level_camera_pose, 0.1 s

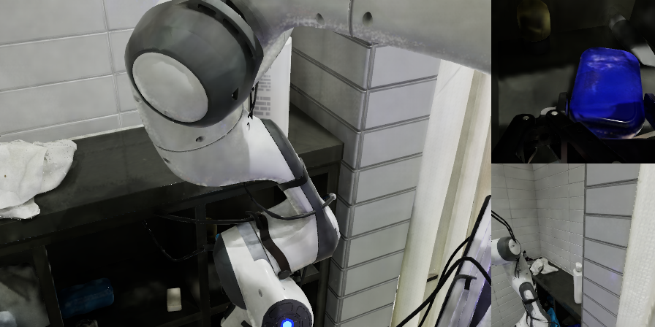R 18 709 792, -11 50 86, 99 -1 13, 76. Camera 738, 0 51 86, 100 0 0
R505677448489550586599499513076

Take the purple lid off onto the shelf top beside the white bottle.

R505676447485551585598500518035
